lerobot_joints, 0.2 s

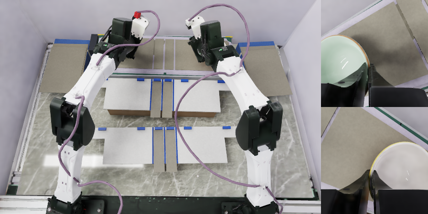R joints 17 134 123 -31 2 -17, 591 -142 154, 73 18 -66, 44 -86 25, 7. L joints -18 136 127 -31 -3 17, 602 134 160, 74 -19 -64, -43 -87 -24, 8. Camera 6 6 914, 41 1 -91, 2 -100 0
{"right_j1.pos": 17.2, "right_j2.pos": 133.6, "right_j3.pos": 122.5, "right_j4.pos": -30.8, "right_j5.pos": 2.4, "right_j6.pos": -17.3, "right_grip.pos": 8, "left_j1.pos": -18.2, "left_j2.pos": 136.1, "left_j3.pos": 127.5, "left_j4.pos": -31.3, "left_j5.pos": -2.8, "left_j6.pos": 16.6, "left_grip.pos": 9}

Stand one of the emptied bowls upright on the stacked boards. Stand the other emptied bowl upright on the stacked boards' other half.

{"right_j1.pos": 17.9, "right_j2.pos": 133.7, "right_j3.pos": 121.2, "right_j4.pos": -26.2, "right_j5.pos": 2.5, "right_j6.pos": -18.0, "right_grip.pos": 0, "left_j1.pos": -18.7, "left_j2.pos": 137.3, "left_j3.pos": 128.6, "left_j4.pos": -29.9, "left_j5.pos": -2.3, "left_j6.pos": 17.5, "left_grip.pos": 0}
